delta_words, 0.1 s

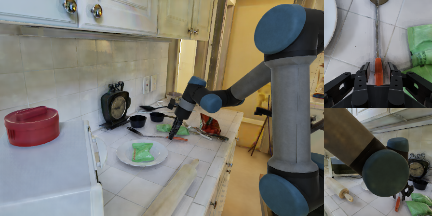R 74 435 924, -34 94 5, 13 0 99, 33. Camera 461, 2 31 95, 100 -6 0

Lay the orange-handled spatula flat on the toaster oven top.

R right 0 tipaway 0 close 3
